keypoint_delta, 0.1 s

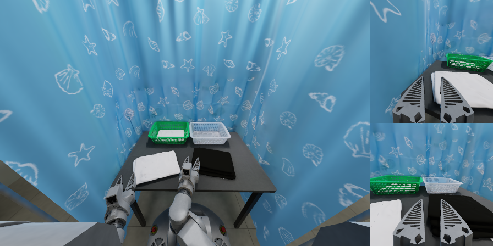R 51 558 481, 22 20 96, 97 -8 -21, 54. L -326 568 370, -30 20 93, 95 -4 31, 54. Base. Camera 656, 0 50 86, 100 0 0

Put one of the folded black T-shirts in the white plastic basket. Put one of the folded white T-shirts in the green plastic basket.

R500500500496501501505500499 L500500500504500501496500499 B510500500
